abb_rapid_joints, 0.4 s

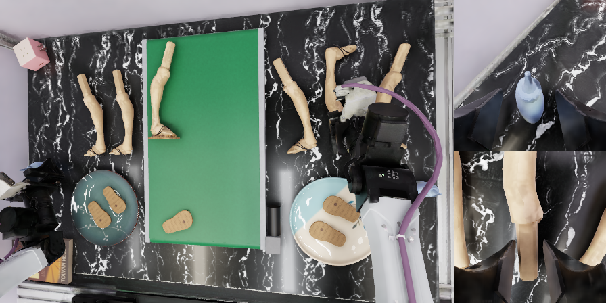R joints -6 124 86 -21 -10 -16, 494 -334 21, 53 13 -84, 23 -97 0, 34. L joints 18 113 32 64 -17 -5, 402 490 39, 78 57 -27, 59 -81 -1, 66. Camera 453 -198 705, -1 20 -98, -1 -98 -20
T_ROB_R: MoveAbsJ [-6.0,123.8,85.6,-20.6,-10.2,-16.2], vmax, fine, tool0;
T_ROB_R: g_MoveTo 34.3;
T_ROB_L: MoveAbsJ [17.9,112.7,32.4,63.9,-17.3,-4.7], vmax, fine, tool0;
T_ROB_L: g_MoveTo 65.7;

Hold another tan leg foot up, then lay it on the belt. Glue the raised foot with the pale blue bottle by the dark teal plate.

T_ROB_R: MoveAbsJ [-6.0,123.6,85.9,-21.2,-10.4,-16.6], vmax, fine, tool0;
T_ROB_R: g_MoveTo 0.0;
T_ROB_L: MoveAbsJ [17.9,112.1,32.4,63.3,-17.3,-4.7], vmax, fine, tool0;
T_ROB_L: g_MoveTo 0.0;
